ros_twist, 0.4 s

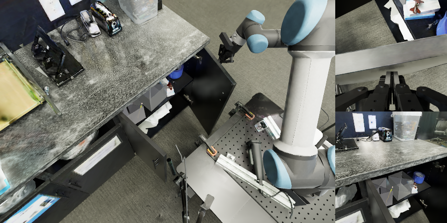R 628 -214 308, 15 37 -91, 92 -38 0, 1. Camera 225 490 1231, 34 -29 -89, -64 -77 0

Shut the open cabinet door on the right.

twist: {linear: {x: -0.004, y: 0.055, z: 0.001}, angular: {x: 0.01, y: 0.01, z: -0.23}}
gripper: {position: 0.000}
